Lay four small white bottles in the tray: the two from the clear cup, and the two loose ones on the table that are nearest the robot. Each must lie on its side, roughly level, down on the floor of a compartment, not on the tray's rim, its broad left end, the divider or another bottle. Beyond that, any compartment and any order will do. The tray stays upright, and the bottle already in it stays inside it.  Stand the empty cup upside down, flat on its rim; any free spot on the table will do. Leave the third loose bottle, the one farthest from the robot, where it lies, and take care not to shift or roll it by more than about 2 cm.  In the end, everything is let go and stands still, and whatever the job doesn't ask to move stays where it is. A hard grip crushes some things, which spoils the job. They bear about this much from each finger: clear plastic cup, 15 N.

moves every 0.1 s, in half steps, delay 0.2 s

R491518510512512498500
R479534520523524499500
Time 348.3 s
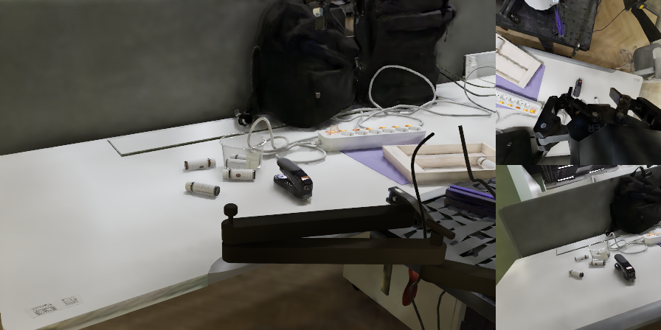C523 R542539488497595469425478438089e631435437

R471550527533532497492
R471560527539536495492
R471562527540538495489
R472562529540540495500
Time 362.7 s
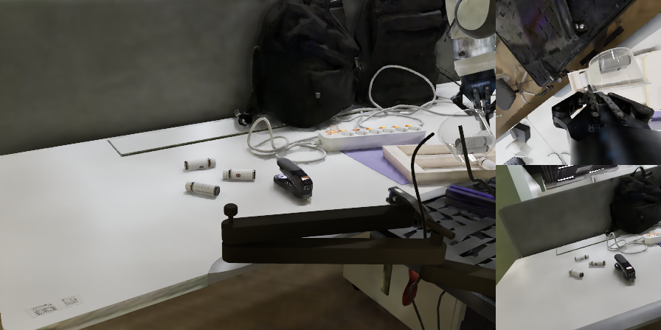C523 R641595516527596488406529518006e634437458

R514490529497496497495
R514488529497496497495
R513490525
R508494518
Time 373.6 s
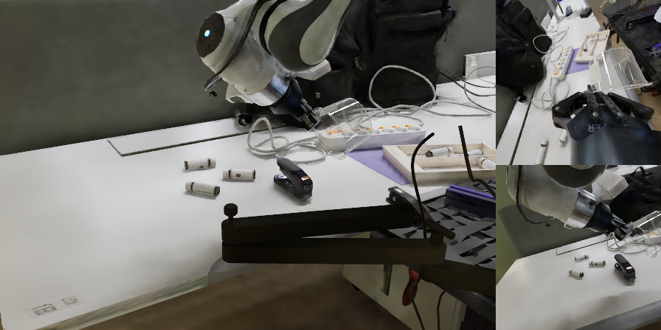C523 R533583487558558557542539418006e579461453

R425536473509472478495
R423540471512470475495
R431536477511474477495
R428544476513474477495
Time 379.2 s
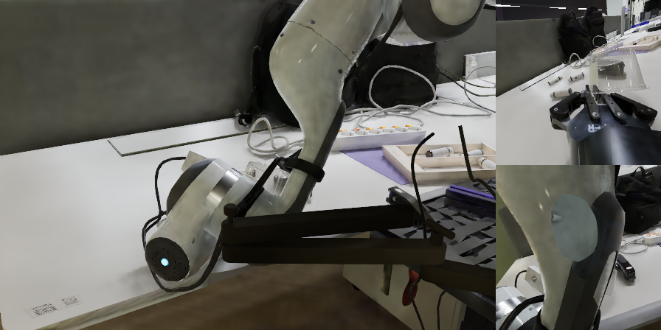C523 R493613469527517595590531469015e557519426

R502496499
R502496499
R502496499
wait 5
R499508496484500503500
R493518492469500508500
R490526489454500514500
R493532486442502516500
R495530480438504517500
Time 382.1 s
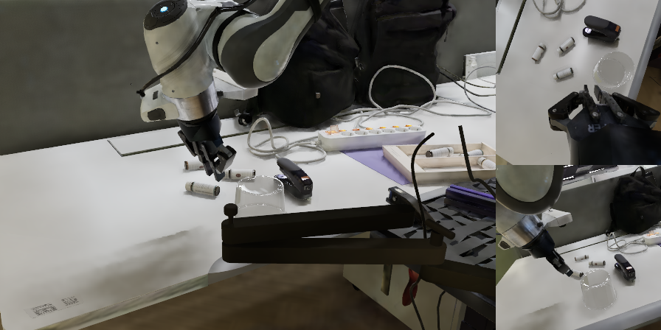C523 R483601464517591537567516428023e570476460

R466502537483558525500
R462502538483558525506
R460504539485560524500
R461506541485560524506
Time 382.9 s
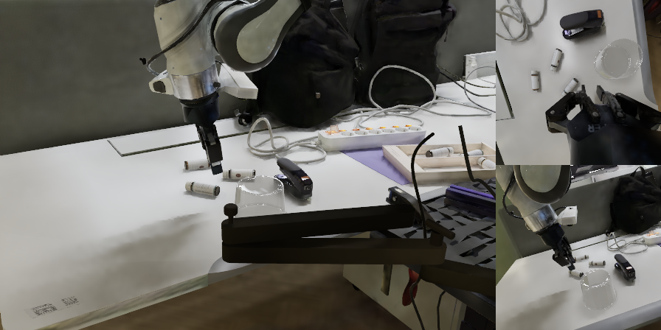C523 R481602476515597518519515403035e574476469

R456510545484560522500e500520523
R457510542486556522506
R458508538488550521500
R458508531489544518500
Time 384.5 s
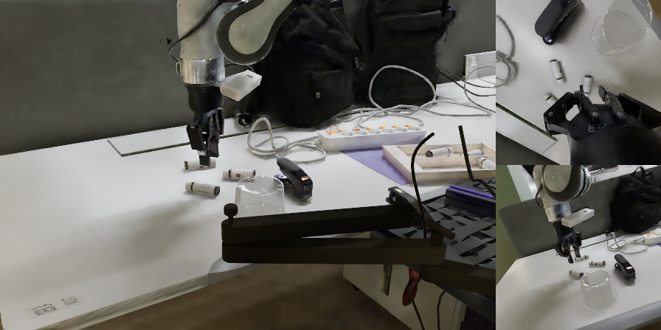C523 R477604489504600502464503407043e577477476

R477504506496506508500
R481504506498504505500
R487502506
R492502503
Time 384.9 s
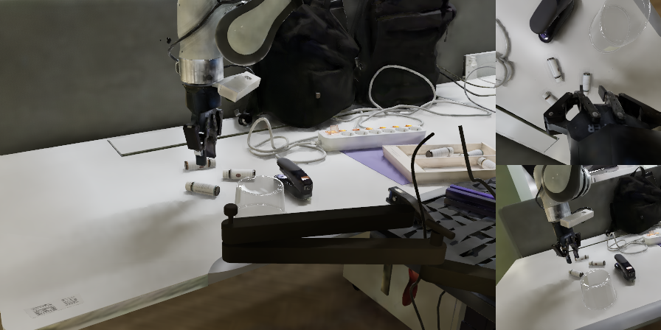C523 R475604489501600500461501408043e576478476

R496500499
hold
hold
R501498497
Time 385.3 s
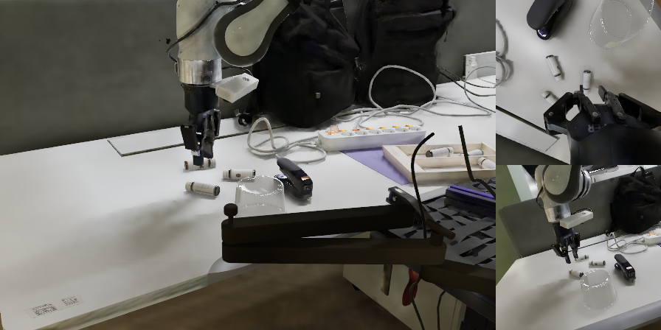C523 R474605490500600500460500408043e576479477

R501498497
R501498497
R501498497
R501498497
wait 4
R503526501
R503552501
R501572502500496500500
R498578507
R494574513
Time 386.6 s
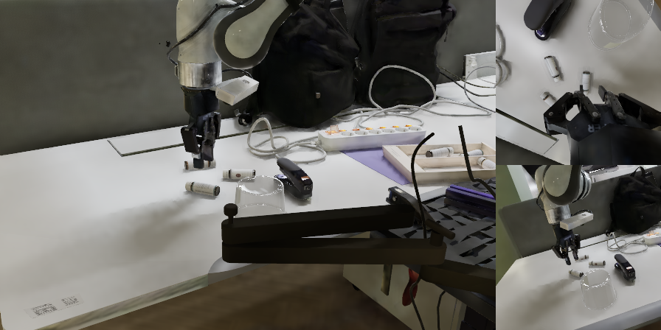C523 R475608488501600499460499408043e575481477

R490552514504496501500
R488540515504494501500
R486532515505494502500
R489530517505494502500
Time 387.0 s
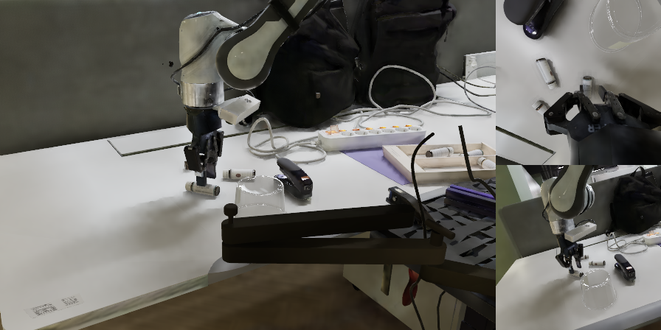C523 R475617488501600498461498408043e573486478

R491530516505496502500
R493532515505496502500
R493530515504496501500
R493530515504496501500
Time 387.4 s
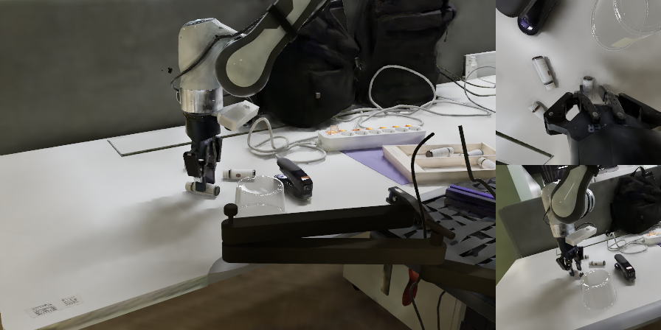C523 R475620488501600498461498408043e572489478

R493526515505494502500
R493520515507496502500
R493516515507496502500
R494510513506496500500
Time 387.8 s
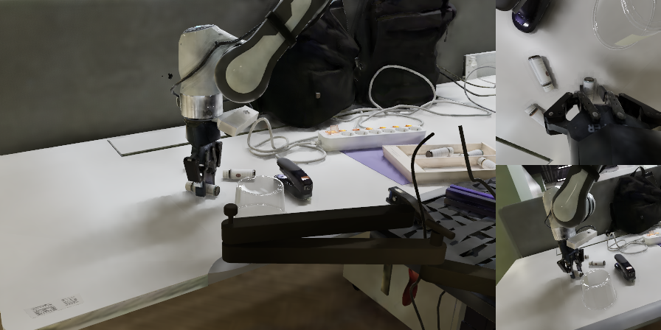C523 R475623488501600497462498408043e572491479

R494508513504496501500
R494508515504496501500
R496510514
R498510511
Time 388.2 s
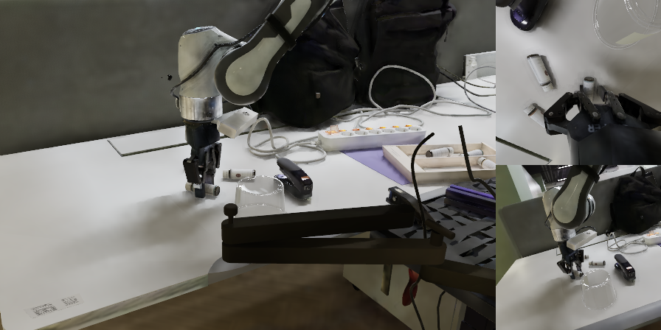C523 R474623489501600498462498407043e571491478

R498508507
R497504503
hold
hold
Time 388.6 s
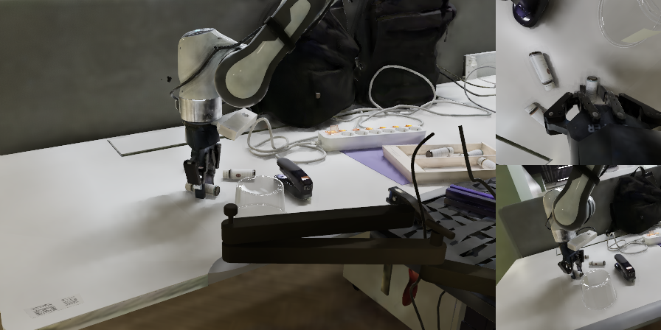C523 R474624490501600500464500407043e571492478

hold
hold
R502500499500500500460
R502500499500500500460
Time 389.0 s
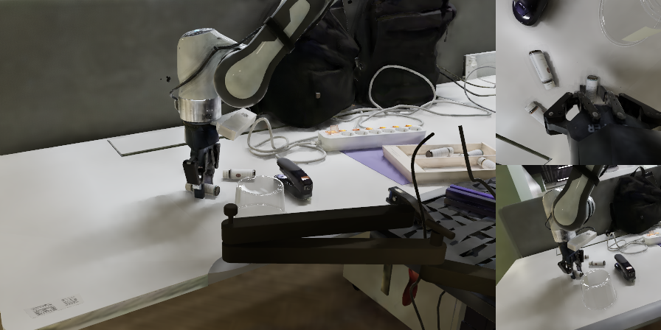C523 R474624490501600500464500407043e571492478

R502502499500502500460
R506502500500502500470
R507504502500502500477
R507504502500502500477
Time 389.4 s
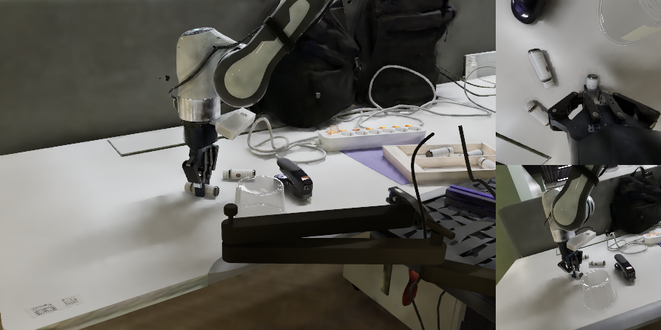C523 R473624490500600500464500407023e571492478

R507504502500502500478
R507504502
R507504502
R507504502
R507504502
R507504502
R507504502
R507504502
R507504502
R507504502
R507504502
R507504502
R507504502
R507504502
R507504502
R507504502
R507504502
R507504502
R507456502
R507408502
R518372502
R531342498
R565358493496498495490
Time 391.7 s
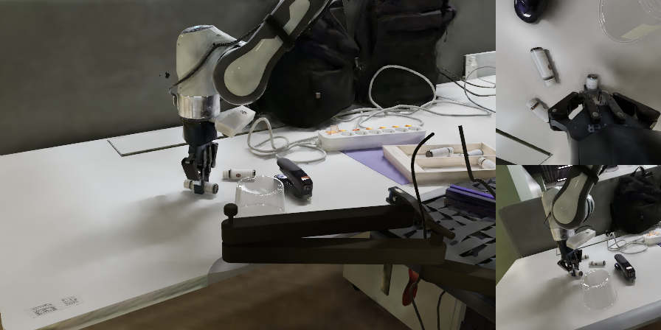C523 R471619492498600501464500407023e572489478

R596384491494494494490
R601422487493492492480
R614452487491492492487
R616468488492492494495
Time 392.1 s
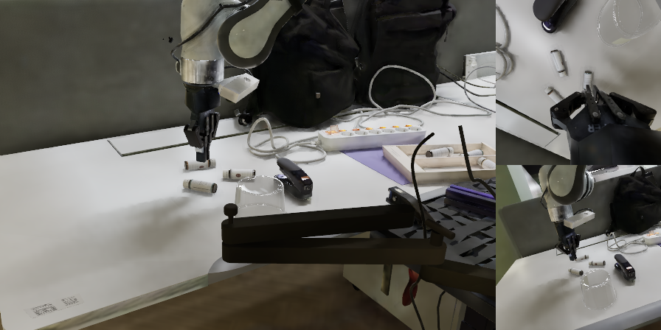C523 R477603494498600501465500406005e578478479

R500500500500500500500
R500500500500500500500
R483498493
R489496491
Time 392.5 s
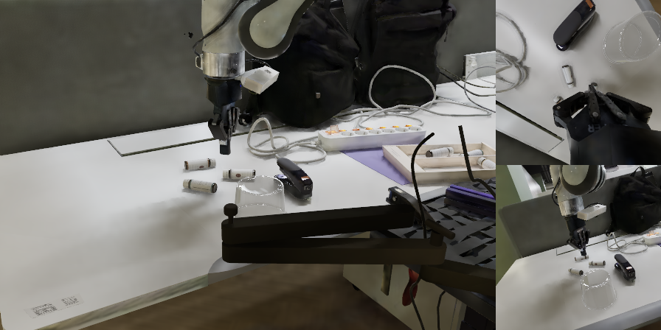C523 R485603496500600500466500406000e583472480

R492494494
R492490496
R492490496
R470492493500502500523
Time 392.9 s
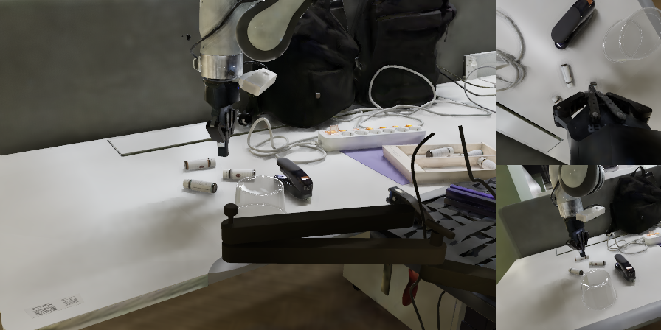C523 R485603495500600500467500406000e582473480

R457494491500504500523
R450498490499504498520
R463502491499504496511
R468504492499506496525
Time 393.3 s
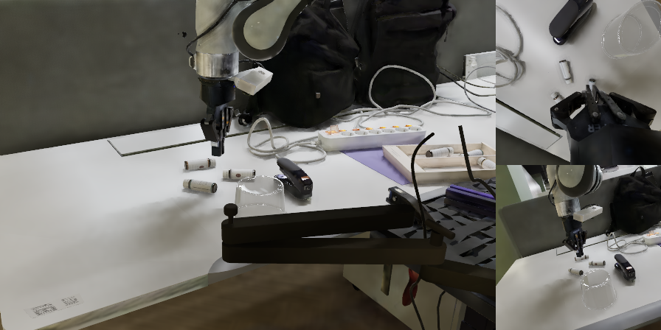C523 R480602495498600501467500406022e581474479

R475502494499506496523
R477502495498506494520
R480500496498506494511
R482500496498506494500
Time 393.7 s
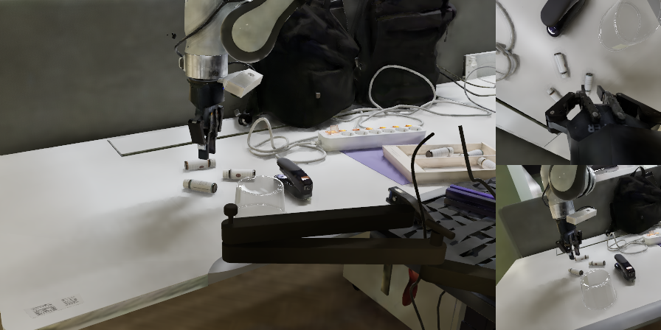C523 R475603494498600501466500406044e578478478

R482500496498506494500
R484500495498506494500
R485498494498506494500
R492498494499504496500
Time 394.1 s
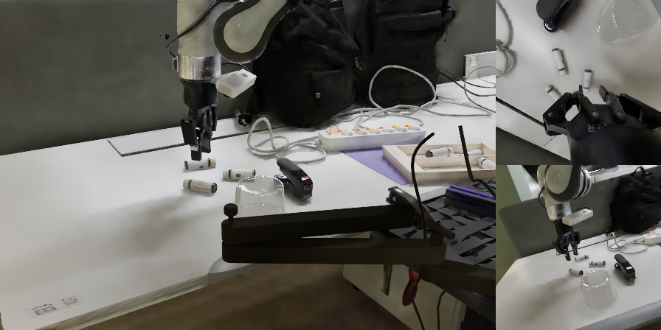C523 R472603494498600501465500406047e576480478

R498498494499504496500
R503496497498504494500
R505496496498504494500
R505496496498504494500
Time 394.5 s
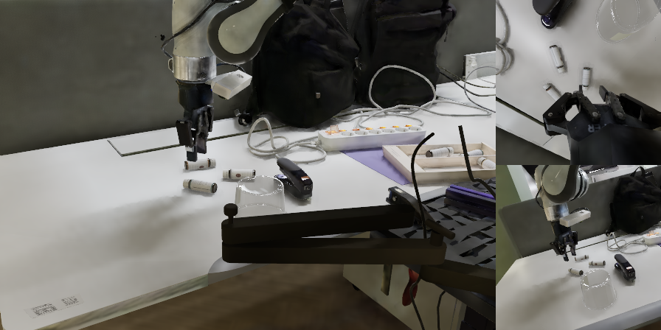C523 R470604494498600501465500406047e575482478

R505496496499504496500
R502496495
R502498495
R503498497
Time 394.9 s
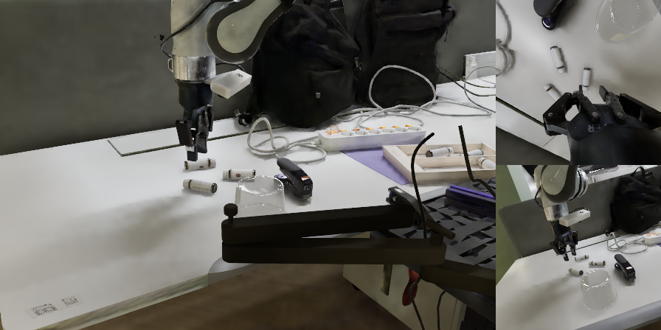C523 R470604494500600501464501407047e575482477

hold
hold
hold
hold
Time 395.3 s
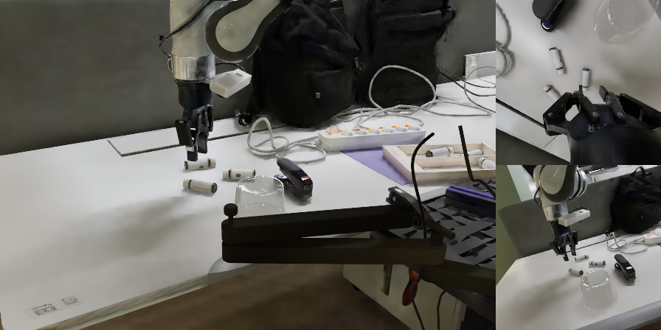C523 R471603493500600500463500407047e575482477

R506528504
R510554505498502501500
R510562503
R504568501
R496564501499502504500
R492556501
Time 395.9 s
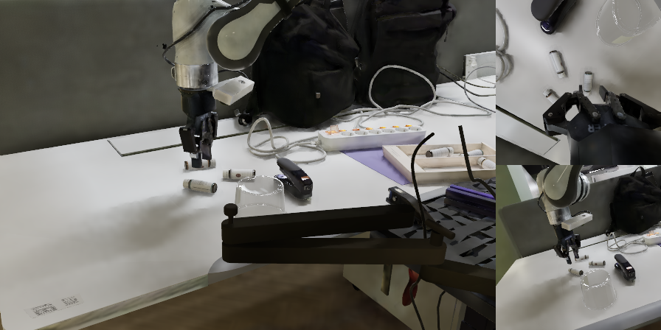C523 R474610494502600499462500407047e574485478

R488542502
R484536503502500506500
R484530503504500505500
R484528503504498505500
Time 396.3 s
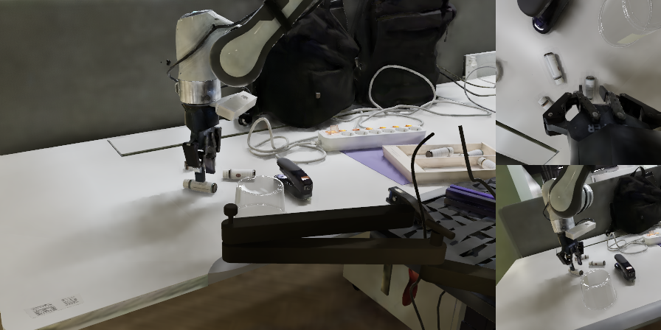C523 R475617493503600498461499408047e573488479

R484528503504498505500
R485528505504498507500
R485528505504498507500
R487528506504498507500
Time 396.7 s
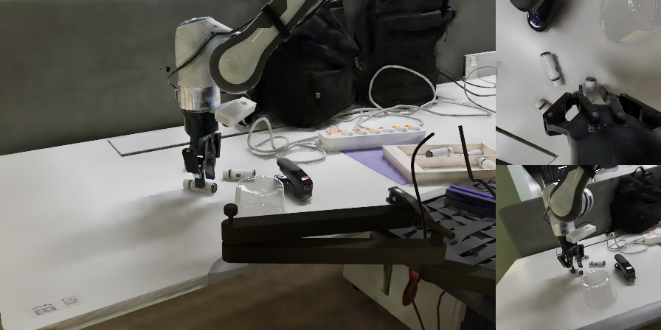C523 R474620493503600498461499408047e572491479

R487522506504498505500
R487514505504498505500
R487510505504498505500
R487506505504498505500
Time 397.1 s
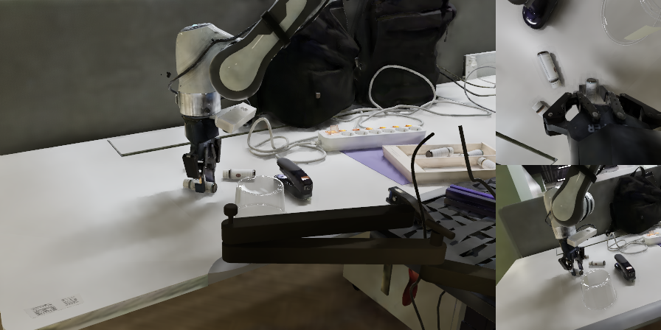C523 R474623493503600498461499408047e571492479

R489506506504498505500
R489506506504498505500
R491506503
R494506502
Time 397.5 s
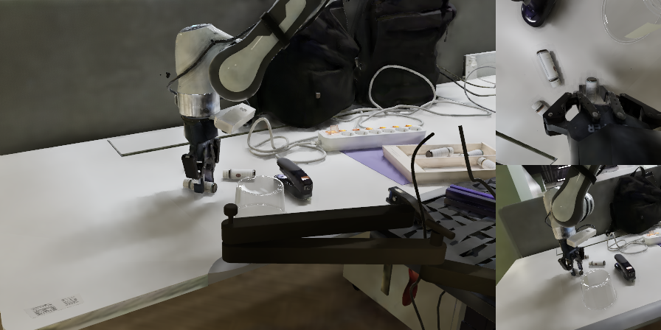C523 R473623493502600499461500408047e571493479

R496504501
hold
hold
hold
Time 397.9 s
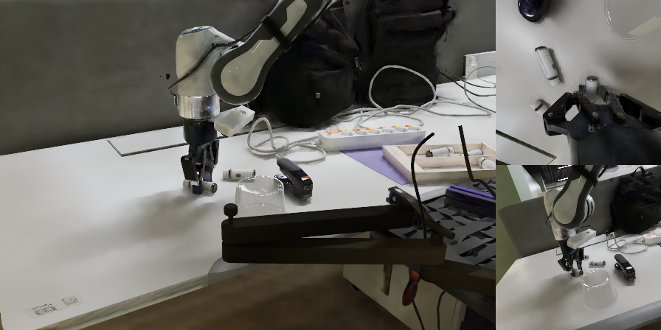C523 R473624494501600500462500408047e571494479

hold
hold
hold
R502504499
R502508499
R502508499
R502506499
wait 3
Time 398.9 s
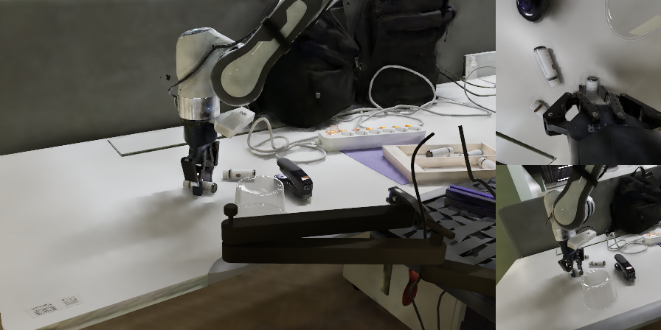C523 R473625494501600500462500408047e571494479

R498502501500500500460
R498502501500500500460
R500502500500500500460
R504504501500500500467
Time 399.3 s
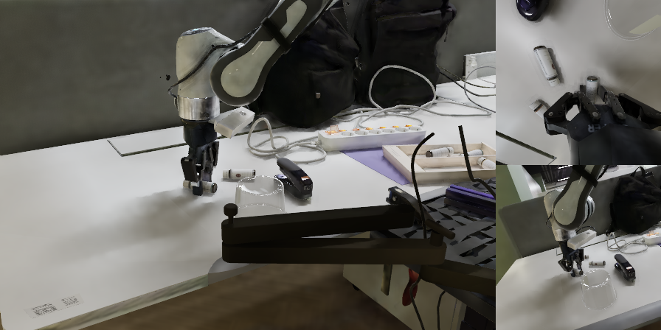C523 R472624494500600500462500408039e571494479

R504506501500500500476
R504506501500500500477
R504506501500500500478
R504506501500500500478
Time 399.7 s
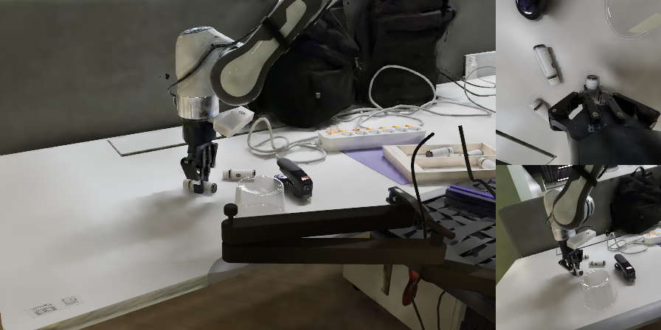C523 R472624494500600500462500408023e571493479

R504506501
R504506501
R504506501
R504506501
R504506501
R504506501
R504506501
R504506501
R504506501
R504506501
R504506501
R504506501
R504506501
R504506501
R504506501
R504506501
R504506501
R504460501
R504414501
R511376501
R518342498
R551346493496496495490
R581362489494494494490
R608402489492490494490
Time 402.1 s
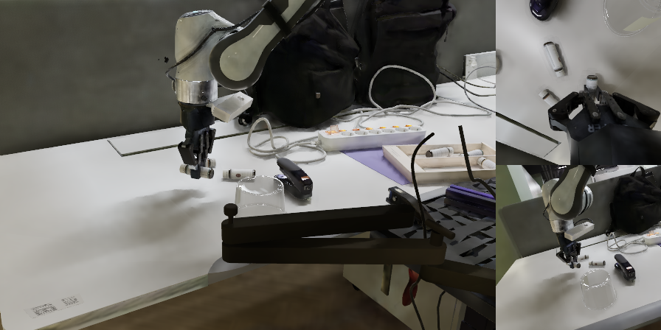C523 R470613497498600502461501408023e573488479

R625434487490488495490
R626454487490488497490
R622462486491488499490
R618464485492486501490
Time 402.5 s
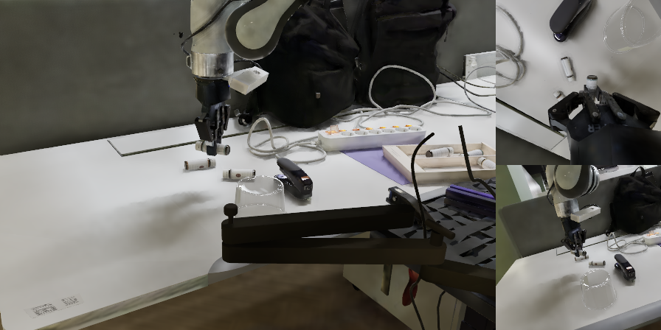C523 R482603499499600500463500407023e582475481

R616462486492486501490
R585460484494488500490
R584458486494490502490e555432475
R584460486494488502490e556432472
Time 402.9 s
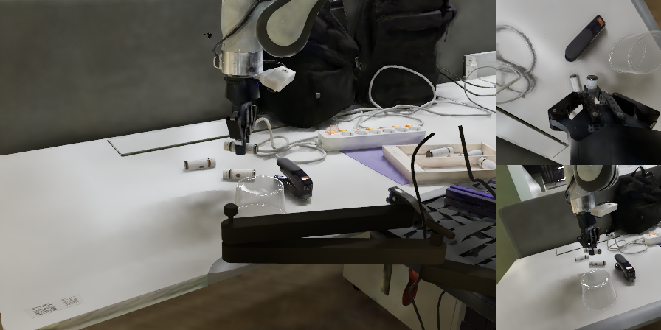C523 R497603500500600497467497406023e590468483

R595460489494488502490
R577462491496490501490
R580462494496490501490
R584464492497488503490
